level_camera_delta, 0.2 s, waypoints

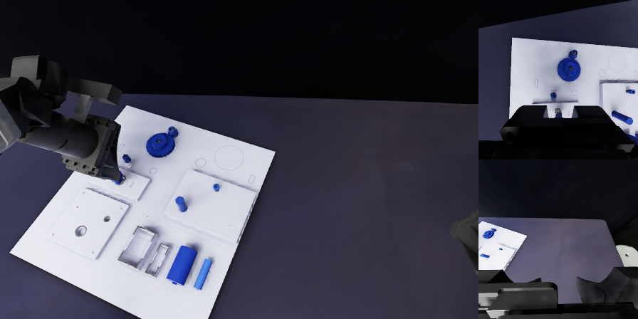R 259 305 94, 2 68 74, 100 0 -3, 73. L -262 494 273, 26 92 30, 92 -14 -37, 10. Camera 538, -2 85 53, 100 3 0

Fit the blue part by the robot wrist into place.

R500500500500500500500 L499505498500500500490
